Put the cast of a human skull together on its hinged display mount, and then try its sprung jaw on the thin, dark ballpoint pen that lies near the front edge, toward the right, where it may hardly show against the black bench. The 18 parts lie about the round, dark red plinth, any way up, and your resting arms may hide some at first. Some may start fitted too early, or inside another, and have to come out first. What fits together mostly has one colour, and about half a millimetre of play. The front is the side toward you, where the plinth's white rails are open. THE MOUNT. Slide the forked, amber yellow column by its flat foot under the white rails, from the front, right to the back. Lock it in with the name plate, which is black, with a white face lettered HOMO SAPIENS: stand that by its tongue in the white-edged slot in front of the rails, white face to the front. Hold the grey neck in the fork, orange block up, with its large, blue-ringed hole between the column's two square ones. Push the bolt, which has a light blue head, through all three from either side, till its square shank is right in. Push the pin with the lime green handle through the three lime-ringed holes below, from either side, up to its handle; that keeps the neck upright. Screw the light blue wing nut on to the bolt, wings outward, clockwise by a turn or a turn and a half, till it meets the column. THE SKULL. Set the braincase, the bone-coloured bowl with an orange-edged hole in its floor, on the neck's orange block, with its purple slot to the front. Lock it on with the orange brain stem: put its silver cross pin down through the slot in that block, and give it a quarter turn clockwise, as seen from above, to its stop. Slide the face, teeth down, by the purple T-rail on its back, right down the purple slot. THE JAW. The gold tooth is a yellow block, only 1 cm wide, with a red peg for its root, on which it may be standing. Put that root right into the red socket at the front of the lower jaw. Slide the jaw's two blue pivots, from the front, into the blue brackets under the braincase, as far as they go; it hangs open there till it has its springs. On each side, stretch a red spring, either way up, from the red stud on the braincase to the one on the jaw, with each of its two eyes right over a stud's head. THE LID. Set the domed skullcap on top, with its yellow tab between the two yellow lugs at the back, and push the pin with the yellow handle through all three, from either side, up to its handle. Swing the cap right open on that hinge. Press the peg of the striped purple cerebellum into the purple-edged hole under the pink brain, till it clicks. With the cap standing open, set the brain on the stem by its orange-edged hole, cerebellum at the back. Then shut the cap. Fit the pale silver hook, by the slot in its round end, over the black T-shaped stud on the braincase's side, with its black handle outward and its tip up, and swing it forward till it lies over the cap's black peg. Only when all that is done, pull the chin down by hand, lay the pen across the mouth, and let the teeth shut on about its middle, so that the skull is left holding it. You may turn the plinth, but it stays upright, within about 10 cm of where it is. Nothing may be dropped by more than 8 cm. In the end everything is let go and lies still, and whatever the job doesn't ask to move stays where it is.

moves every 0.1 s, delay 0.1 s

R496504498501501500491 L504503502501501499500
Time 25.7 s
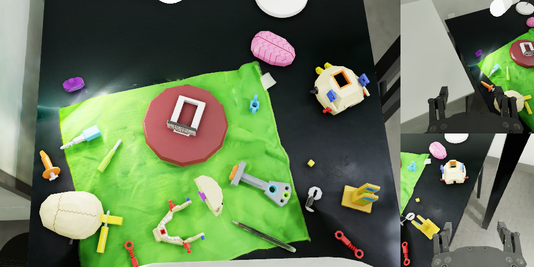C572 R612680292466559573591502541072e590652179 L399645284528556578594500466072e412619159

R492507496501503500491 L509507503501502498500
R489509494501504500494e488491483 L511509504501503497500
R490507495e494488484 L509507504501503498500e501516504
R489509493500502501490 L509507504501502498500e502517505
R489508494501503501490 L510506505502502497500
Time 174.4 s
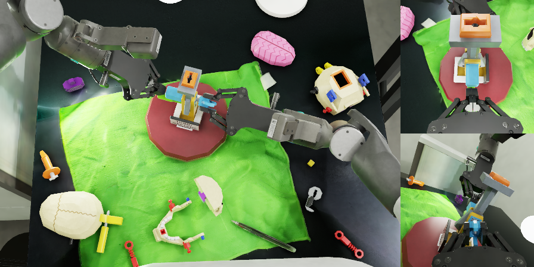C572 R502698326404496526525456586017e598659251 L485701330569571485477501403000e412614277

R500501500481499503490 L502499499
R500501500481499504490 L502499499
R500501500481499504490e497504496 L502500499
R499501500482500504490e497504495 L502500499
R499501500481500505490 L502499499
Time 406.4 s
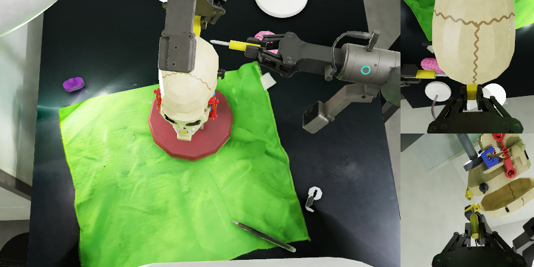C572 R519663335402500518483455412012e620619265 L500660342505600507401504516014e444572284

R498504500 L501503499
R499503500 L501503499499500501490
R499503500 L501504499
R498504499 L502503499
R498504499 L501503499
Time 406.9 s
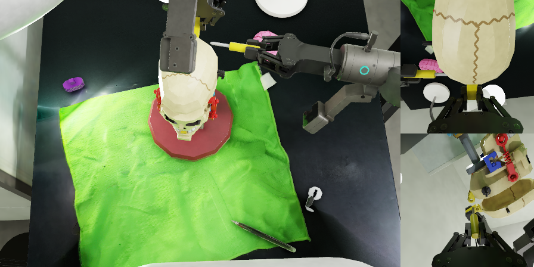C572 R519664335402501518484455412012e620620266 L500662342504600506401503515014e444573284

R499503500 L502502499
R499503500 L502503499
R498504500 L502504499500500501490
R497504499 L501504499
R497504499 L501504499
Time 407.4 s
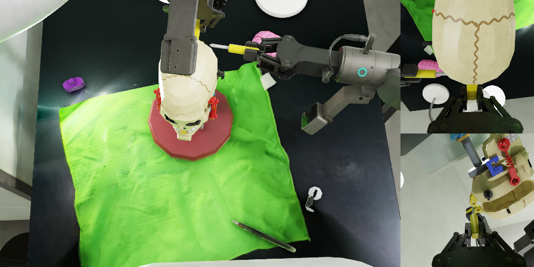C572 R518666336402501518484455412012e619620266 L500663342503600506401502515014e445574285

R498503499 L501504500
R499502500 L502503499
R499501500 L502501499
hold
R498500499
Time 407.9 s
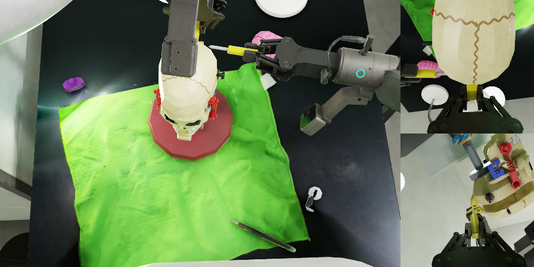C572 R518667336402501518483455412012e618621267 L500664342503600506401502515014e445574285

R498500499
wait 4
R499499500500498502490 L500500500500500501490
R499499499499497503490
hold
L498500502
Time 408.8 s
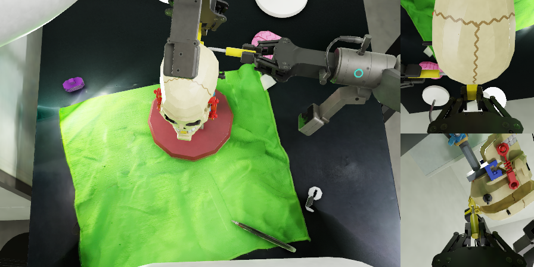C572 R517667335401499515487454412012e617622268 L501664342502600506401502516014e446574285

L498501501
L499502500
L499503500
L500503500
L500504500
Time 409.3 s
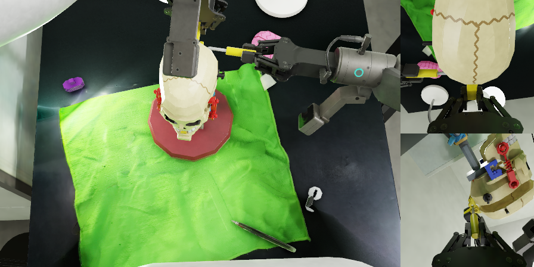C572 R518667335401499515487454412012e617622268 L500664342502600506401501515014e446574285

L500504500
L500504500
L500504500
L500505500
L501504500
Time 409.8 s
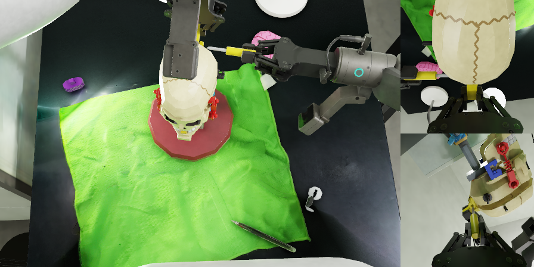C572 R518667335401499515487454412012e617622268 L500666342502600506401501515014e446575285

L501504500
L500504500
L500504500
L500504500e497507502
L500505500e497508502
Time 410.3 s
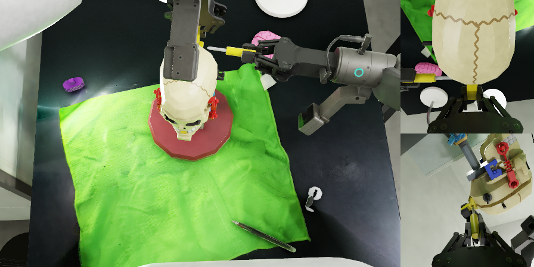C572 R518667335401499515487454412012e617622268 L500667342502600506401501515014e446576286

L501504500
L501502500
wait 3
R499500501
R499500502
R498499502
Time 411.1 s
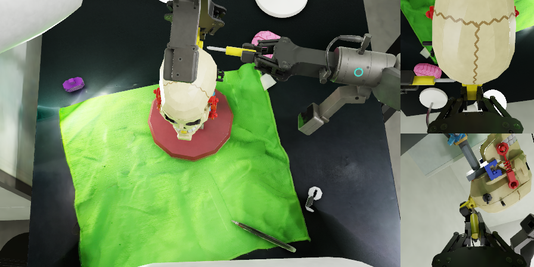C572 R517667335401499515487454412012e617622268 L500669343502600506401501515014e445578286

R498499502
R498500501
R498500501
R498500501
R497499501
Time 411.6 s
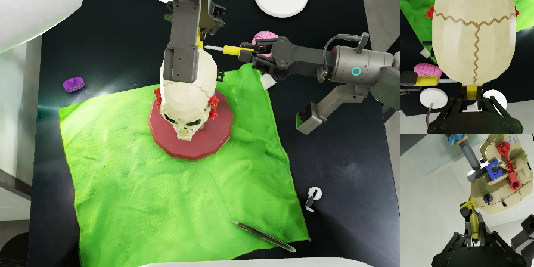C572 R517667336401499515488454412012e616622269 L500669342502600506401501515014e445578286

R496499501
R495499501
R495499501
R495499501
R495499502
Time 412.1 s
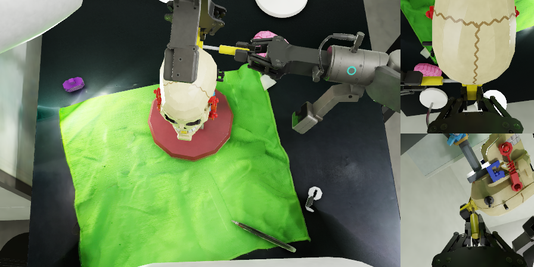C572 R515667336401499515487453412012e616623269 L500669342502600506401501515014e445578286

R495499501
R495499501
R494499501
R494499501
R495499501
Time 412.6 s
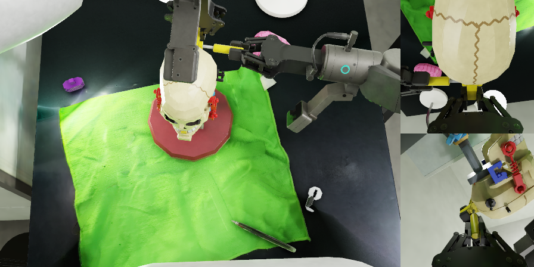C572 R512667336401499515487453412012e615623270 L500669342502600506401501515014e445578286

R497499501
R497499501
R496499501
R496499501
R497499501
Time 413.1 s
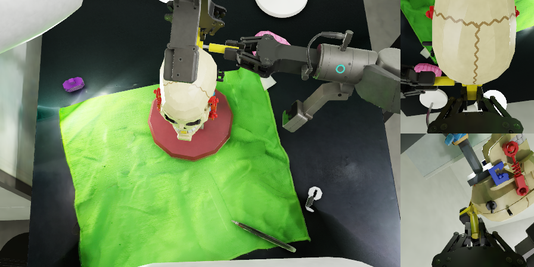C572 R510667337401499515487453412012e614624271 L500669342502600506401501515014e445578286

R496499501
R496499501
R496499501
R496499501
R497499501
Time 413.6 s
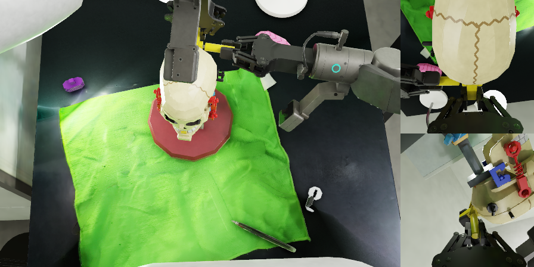C572 R509667337401499515487453412012e613624272 L500669342502600506401501515014e445578286

R497499501
R496499501
R497499501
R497499501
R498499501
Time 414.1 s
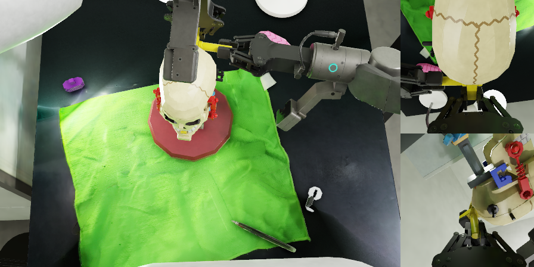C572 R508667337401499515487453412012e613624272 L500669343502600506401501515014e445578286

R498499500
R498499500
R498499500
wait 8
R499499500500500500514
R500500500500500500510
R500500500500500500508
hold
R507500499 L498500501500500501514
R513500499 L498500501500500501509
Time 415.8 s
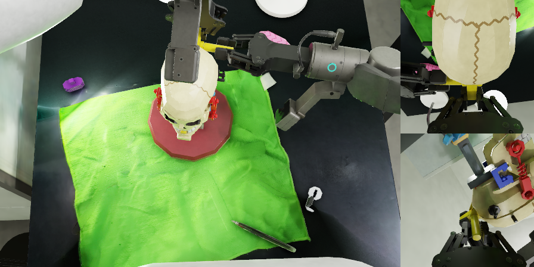C572 R508667337401499515488453412021e613624272 L501669342503600506401502515014e445578286

R515501499 L497500501500500501507
R514501499 L496500502
R515501498 L497500502
R517502497501500500500 L498500501
R512502498
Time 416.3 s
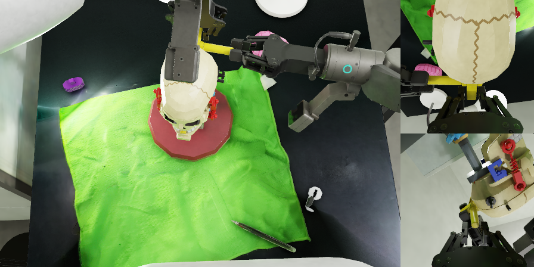C572 R513667336401498515488454412021e615623270 L500669342502600506401501515022e445578286

R507502494505501499492 L499494500
R505501490510500498492 L499488499
R505502487510500497494 L500484499
R504501489510500497500 L498484499
R503500488511500498500 L497485500500499499500
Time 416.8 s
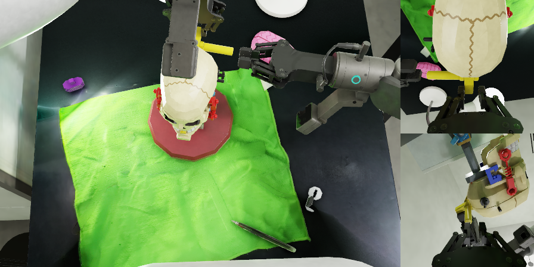C572 R516667332401499515486467407014e618622267 L499665342501600506401500515022e445576285

R502499489511500498500 L496485500
R502500492507500499500 L498490499
R501500493506500499500 L495497500500498498532
R501501491509500498500 L491502500499497497532
R502501489510500498500 L487503501498496496522
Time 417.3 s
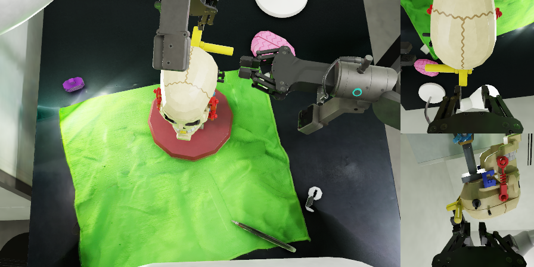C572 R516666328401500515486483402014e621621264 L496661342503600506401502513040e442573284

R502500492507500499500 L490503500499497497506
R502500492507500499500e505502492 L490504500499497498500
R502501491509500498500e505502492 L490506500499497498500e493499498
R502500490510500499500 L487507500498496498500
R502499492507500499500 L489505500499497499500
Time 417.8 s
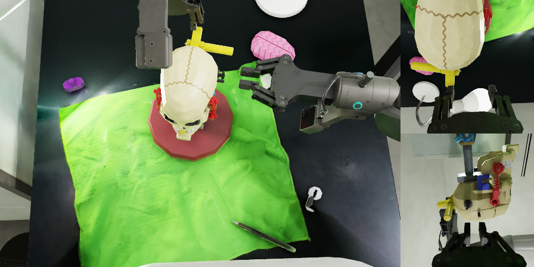C572 R516666323401501514486500401014e623620261 L491663343507600504400507507054e437574284

R502501496 L491505500499497499500
R502501499 L491508499499497499500
L489510499499497499500
L491508499
L492508499500497500500
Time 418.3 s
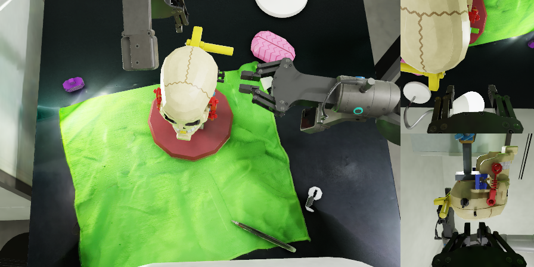C572 R516666322401501514486504401014e623620260 L485666343508600503400508502054e433575283

L492509499499497500500
L490510499499497500500
L492508500
L492508500500498500500
L491510499499498500500
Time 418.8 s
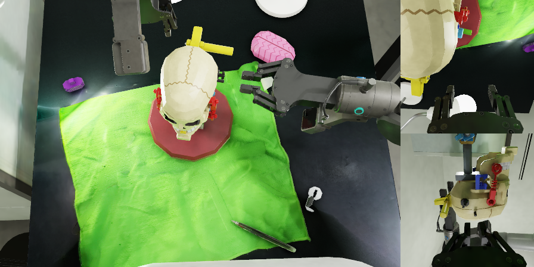C572 R517666322401501514486504401014e623620260 L480670344507600502400508497054e431577283

L490511499499497501500
L492508499
L492508500500498500500e492509500
L491510499500498500500e491511500
L492511498499497500500
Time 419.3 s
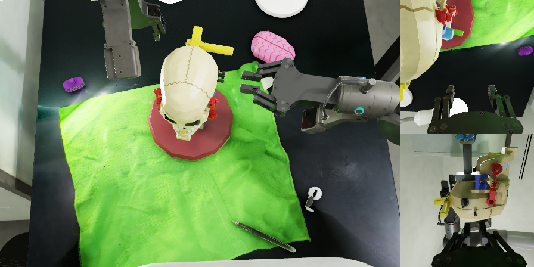C572 R517666322401501514486504401014e623620260 L475675344506600502400506494054e428580283

L495508499
L493508500500498500500
L490509500500497501500
L490511499499497501500
L493509498
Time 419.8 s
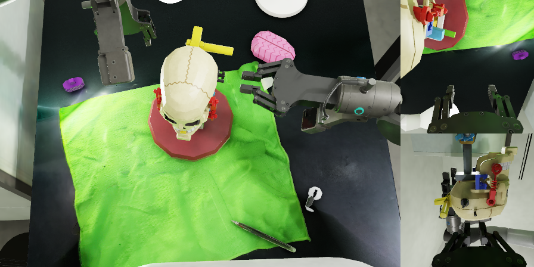C572 R517666322401501514486504401014e623620260 L472679344505600502401505490054e426582283

L492509500500498500500e492509499
L491509500500497500500e491510499
L492510498
L494508499500498500500
L494508499
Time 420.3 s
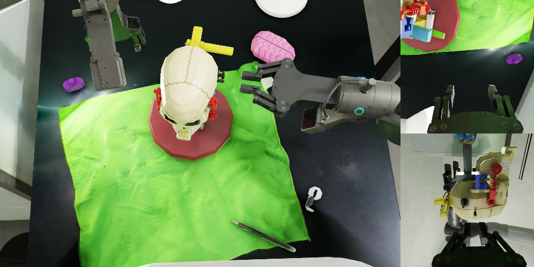C572 R517666322401501514486504401014e623620260 L466684343504600501401504486054e423586283

L492510499500498500500
L490511499500497500500
L493509499
L492509499499498500500
L491510499499497501500
